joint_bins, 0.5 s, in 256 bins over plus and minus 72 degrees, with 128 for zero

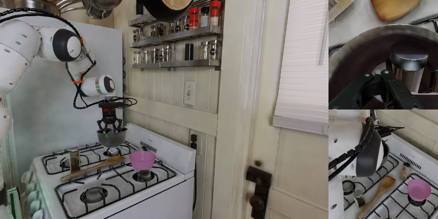R joints 28 36 11 -91 -19 106 -25, 518 328 120, -12 -35 -93, -95 32 0, 42. Camera 77 -646 463, 64 75 -18, 76 -64 2

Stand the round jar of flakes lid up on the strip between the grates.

129 123 128 131 128 116 125 5
